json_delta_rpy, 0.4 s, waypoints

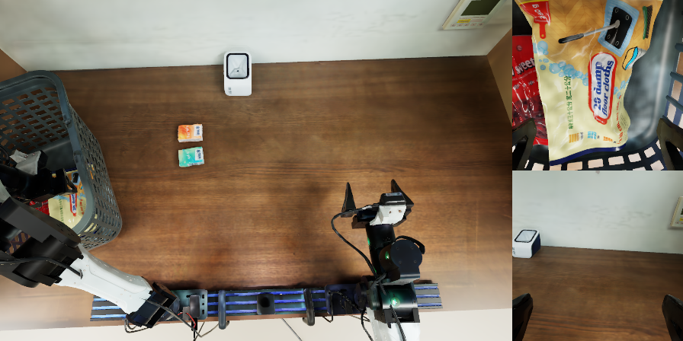R 244 -247 202, 100 0 -6, 0 -100 5, 95. L 269 528 126, 3 -10 -99, 31 -95 10, 95. Camera 34 17 895, 35 0 -94, -3 -100 -1

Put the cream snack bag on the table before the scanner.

{"left": {"position": {"x": -2.8, "y": 8.5, "z": 5.5}, "rotation": {"roll": 1.8, "pitch": 0.0, "yaw": 1.5}, "grip": 1.00}}
